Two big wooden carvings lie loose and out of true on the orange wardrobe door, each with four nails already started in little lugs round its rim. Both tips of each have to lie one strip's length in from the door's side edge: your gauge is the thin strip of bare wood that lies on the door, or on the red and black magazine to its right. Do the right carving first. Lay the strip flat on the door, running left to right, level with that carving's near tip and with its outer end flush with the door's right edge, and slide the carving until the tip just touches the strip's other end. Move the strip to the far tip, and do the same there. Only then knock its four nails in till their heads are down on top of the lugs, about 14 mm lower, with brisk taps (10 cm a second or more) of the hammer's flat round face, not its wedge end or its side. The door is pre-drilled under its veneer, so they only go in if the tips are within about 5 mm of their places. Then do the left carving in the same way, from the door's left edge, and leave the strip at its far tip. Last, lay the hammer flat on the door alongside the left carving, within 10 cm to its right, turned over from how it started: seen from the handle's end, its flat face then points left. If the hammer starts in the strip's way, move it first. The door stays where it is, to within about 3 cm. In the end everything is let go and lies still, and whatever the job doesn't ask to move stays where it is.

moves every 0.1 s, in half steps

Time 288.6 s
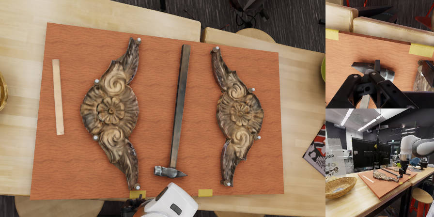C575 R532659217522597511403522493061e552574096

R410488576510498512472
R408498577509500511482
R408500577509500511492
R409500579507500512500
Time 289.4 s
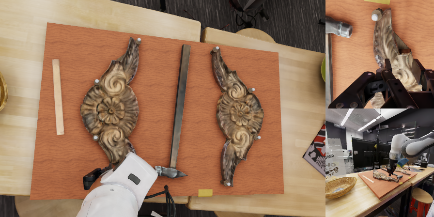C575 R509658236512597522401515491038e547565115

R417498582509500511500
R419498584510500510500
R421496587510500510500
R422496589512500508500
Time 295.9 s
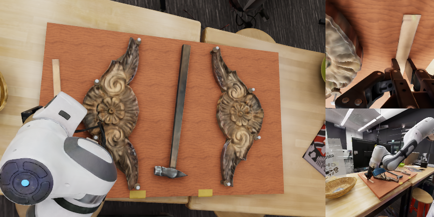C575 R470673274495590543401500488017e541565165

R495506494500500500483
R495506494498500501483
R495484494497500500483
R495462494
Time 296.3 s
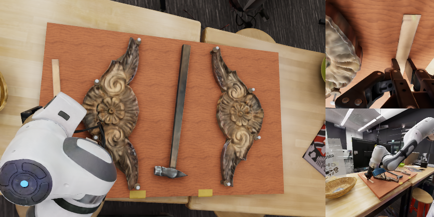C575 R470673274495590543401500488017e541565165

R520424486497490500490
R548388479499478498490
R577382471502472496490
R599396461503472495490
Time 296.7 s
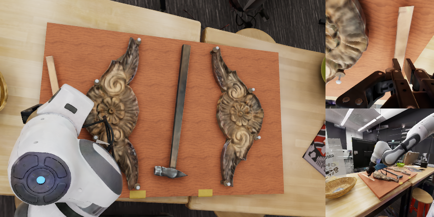C575 R471664274489590541402496481015e541563159

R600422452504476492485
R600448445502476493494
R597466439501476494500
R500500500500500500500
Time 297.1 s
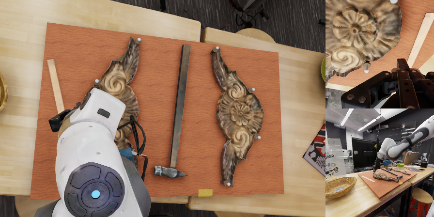C575 R486656271486590541405499469000e543561145

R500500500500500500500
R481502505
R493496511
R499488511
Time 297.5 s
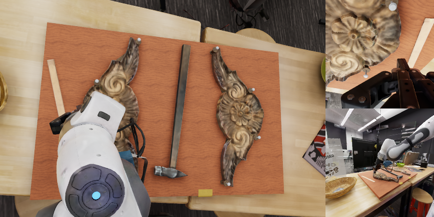C575 R485658270486590540405499470000e543561144

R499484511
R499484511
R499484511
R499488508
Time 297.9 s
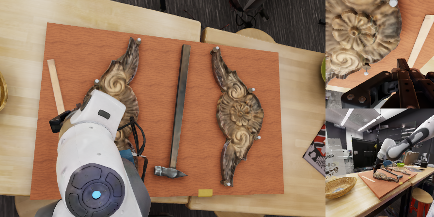C575 R485657271486590541405499470000e543561145

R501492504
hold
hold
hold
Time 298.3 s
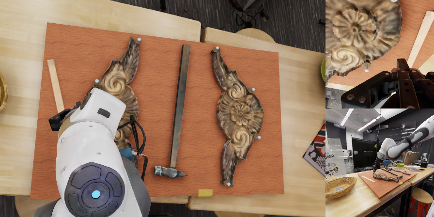C575 R485656272486590542405499470000e543561145

hold
R478518502499502498538
R461532506499504498538
R448540509499506498535
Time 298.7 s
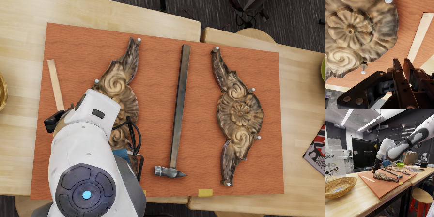C575 R482658271487590542405500470017e542562146

R456534512500506500525
R460528517500506503516
R467524519501506502507
R467522516
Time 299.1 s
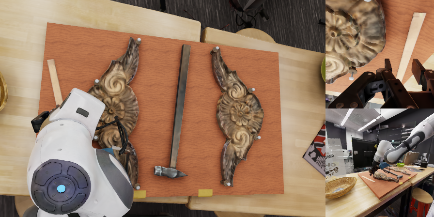C575 R478662272489591541404501472038e541562152

R469520515
R472518513
R474516513501504504500
R476514512
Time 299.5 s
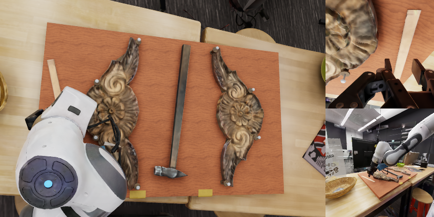C575 R474665273490591541404501473038e541563157

R478514510
R476514509501504502500
R482512507
R485508504
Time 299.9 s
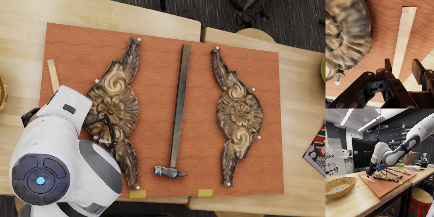C575 R472666274490591541403501474038e541564159

R490506503
R493504503
R494502502
R494502499
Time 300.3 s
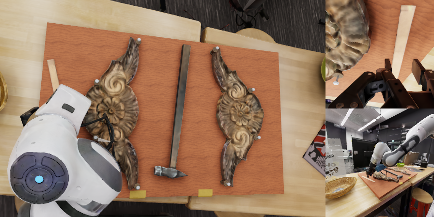C575 R471667274490591541403501475038e541564160

R494502499
R494502499
R496502501
hold
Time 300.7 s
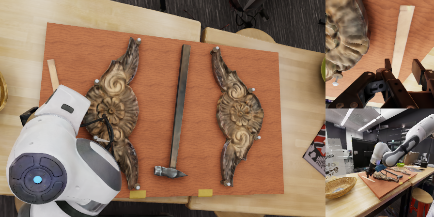C575 R471667274490591541403501476038e541564160

hold
hold
hold
hold
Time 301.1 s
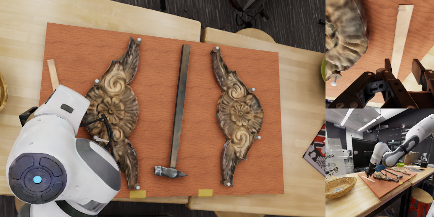C575 R471667274490590541403500475038e541564161

R500504497
R502510496
R503516495
R504520492
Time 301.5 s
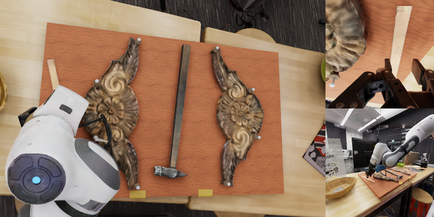C575 R470668274490590541403500475038e541564161

R505524491
R507524489
R507526489
R507520489
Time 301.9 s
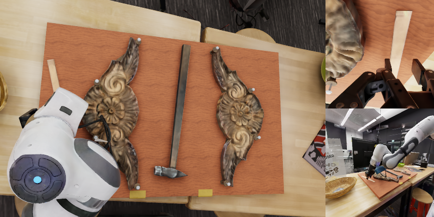C575 R470670274489590541403500475038e541565163

R508518491
R509518492
R509518492
R509516492
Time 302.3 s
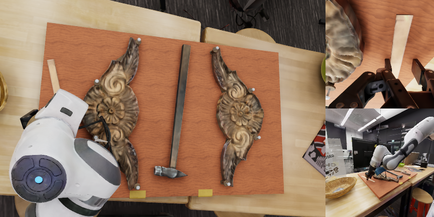C575 R470673273489590541403500475038e541565164

R509514492
R508512494
R508512494
R508512494
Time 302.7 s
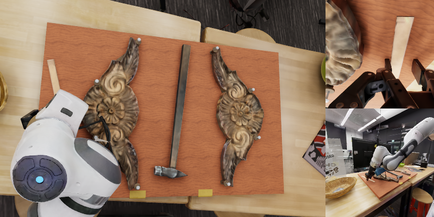C575 R470674274489590542403500475038e541565165

R509514492
R509516492
R509516492
R508516491
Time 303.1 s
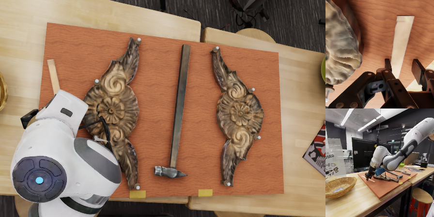C575 R469674274489590542403500475038e541565165

R510516490
R510516490
R510516490
R510516490
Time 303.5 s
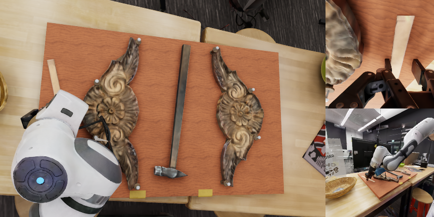C575 R469674274489590542403500475038e541565165

R510516490
R500500500500500500500
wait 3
R500502500500500500462
R500504500500500500462
R500504500500500500465
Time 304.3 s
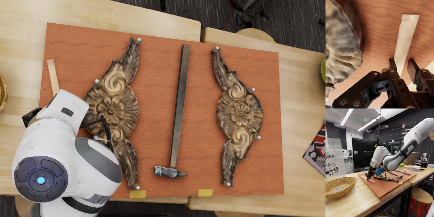C575 R470673274489590543403500475021e541565165

R497506497500500500475
R498506494497500500483
R498506494497500500483
R499484496497500500483
R499462496
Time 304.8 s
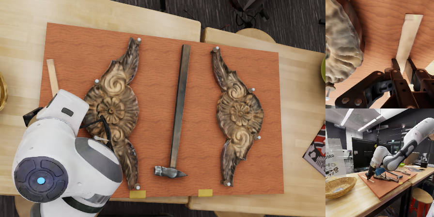C575 R470673275489590543403500475017e541565164

R523426487497490500490
R546388478499480498490
R574382471502476496490
R594394460505474493490
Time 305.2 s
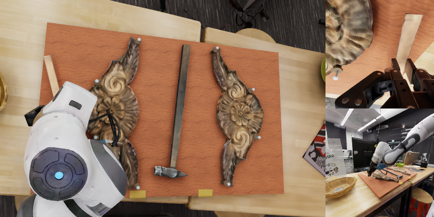C575 R473663275483590540405497467017e542563157

R596420453505476493490
R595448446501476494490
R596464443500478497490
R597474442500476497490
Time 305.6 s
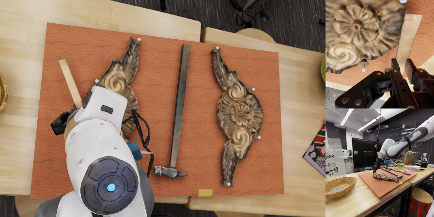C575 R487657271481590540409499458017e544561144

R571478451502482499490
R569480449502482499490
R571480448500480500490
R584482445500476500490
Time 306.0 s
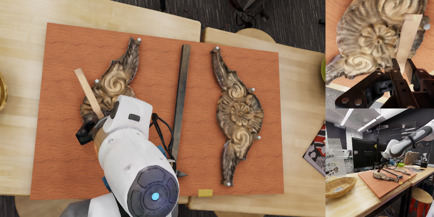C575 R499656267479590538413501451017e547561137

R565480453498480501490
R566480452500480503490
R567478449500478503490
R577480446501476504490
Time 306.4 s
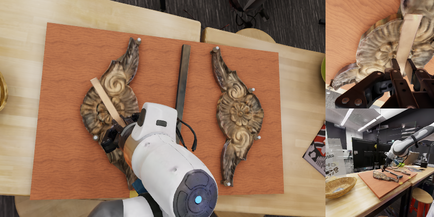C575 R510657263477591535417501444017e551561131

R558478453503480503490
R558478453504480505490
R559478449502478506490
R571480448502476506490
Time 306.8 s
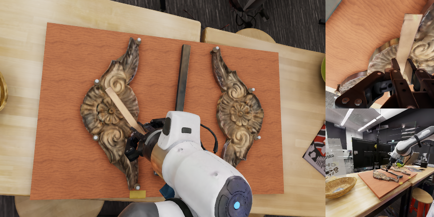C575 R522657258475591533422501437017e554562126

R554478456502480506490
R554476456502478506490
R556476455502476506490
R569478452502474506490
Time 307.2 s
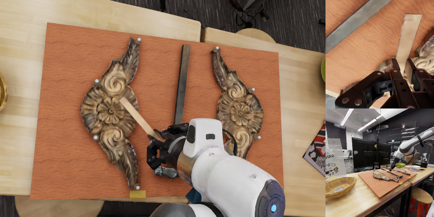C575 R532657254471591530428500431017e558563121

R553478460504480505490
R558478458505480503490
R566478457504478502490
R583478453503476500490
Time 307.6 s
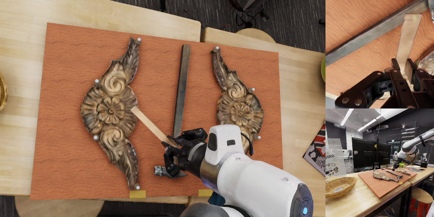C575 R542657250467590527434498425017e561564118

R568478460504480499490
R569476462506480501490
R571476461504478499490
R583478456504474499490
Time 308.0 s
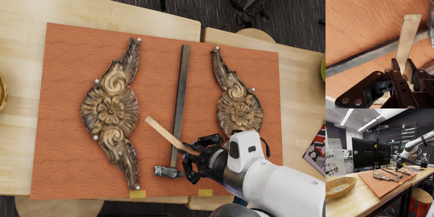C575 R551657246465590525439499421017e563565115

R568476466503480500490
R570472466504480502490
R576470467506478501490
R588472462504474499490
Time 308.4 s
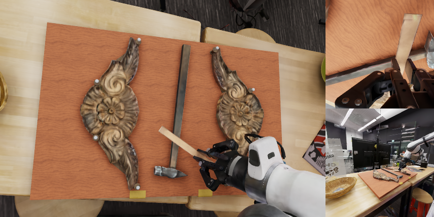C575 R562657241463590522446498416017e564566113

R569470470504480499490
R571470471503478500490
R574472468503476500490
R588474465503474500490
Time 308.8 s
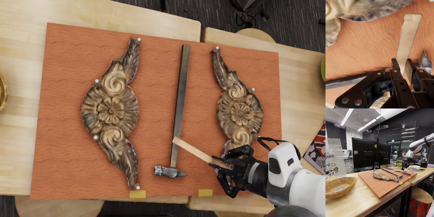C575 R574657236461590519454499411017e566567113

R574476474503480500490
R577478474503480500490
R581478473503478500490
R592478467502474499490
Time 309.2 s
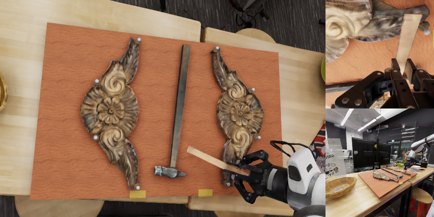C575 R585657232459590516462499408017e568566114

R574478476502480499490
R575476475502478499490
R578478473502476499490
R590478468503474500490
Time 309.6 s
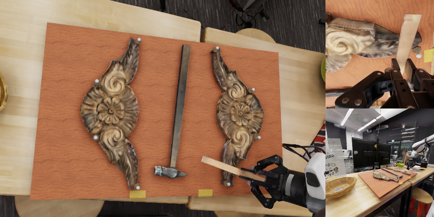C575 R596657228458590512469499405017e569566117

R572476478503480500490
R574476476503478500490
R576478477503476500490
R587478474501472502490
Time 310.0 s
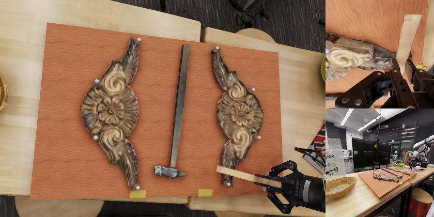C575 R607657224457590510477499403017e570565122

R567478482501478502490
R563490482501478502490
R557498485501476502490
R554504484501476502490
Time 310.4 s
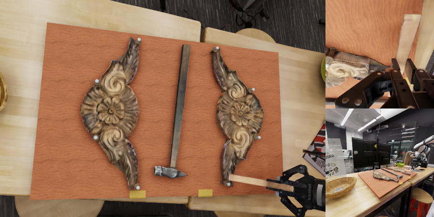C575 R617659220457590506485499401017e572564128

R544498490501480502490
R533498496503484500490
R523498500504484502490
R518498501505486503490
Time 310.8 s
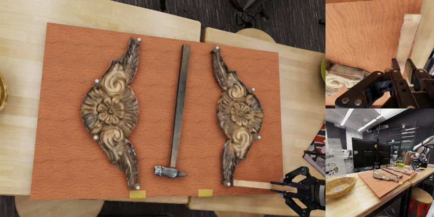C575 R622663218458591501491497400017e572563134

R515496503507488505490
R512494506507490505490
R509492508508490507490
R507492512508492507490
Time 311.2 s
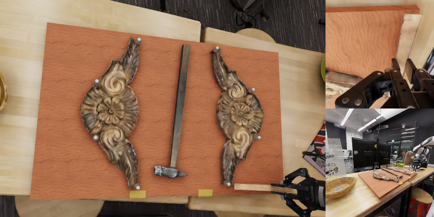C575 R625665216459591499495496400017e572563138

R507492512508492507490
R504488515508494507490
R501484517509494505490
R498480517511496507490
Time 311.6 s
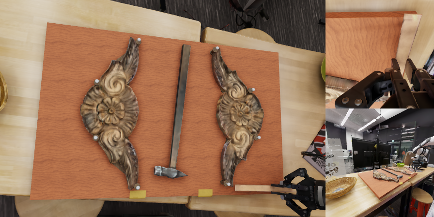C575 R626667215459591497497495400017e572563141

R497478518511496507490
R497476518511498507490
R497476518511498507490
R496480514508498507490
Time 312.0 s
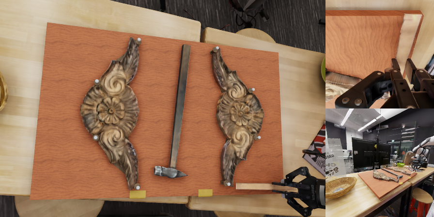C575 R626666217458591500497498400017e572563141

R495486507504498505490
R496492501
hold
hold
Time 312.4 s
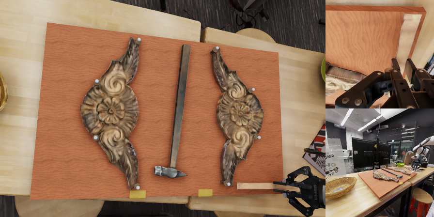C575 R626664218456590501498500400017e572563142

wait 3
R507504502
R514508504
R514524504
R513538503
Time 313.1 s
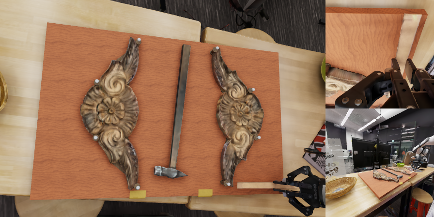C575 R626665218455589501498500400017e571563144

R508542501
R507542502
R497532503
R485524504
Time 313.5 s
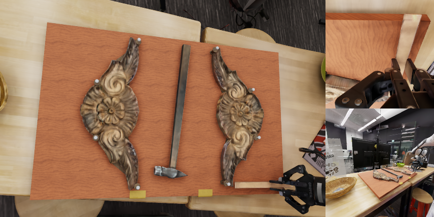C575 R626669218455589499499498400017e570563149

R475518505
R468514502
R463510502
R460506499
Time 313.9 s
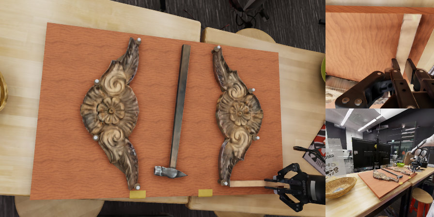C575 R623671219454589499499498400017e570563148

R469504497505502496490
R481504495505502496490
R492504493505502496490
R502510493503502495490
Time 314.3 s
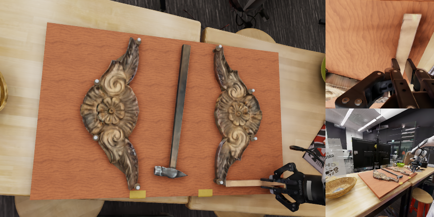C575 R620671219454589499499499400017e571563144

R508516494502502493490
R512520493502502493490
R512522493502502493490
R511526491
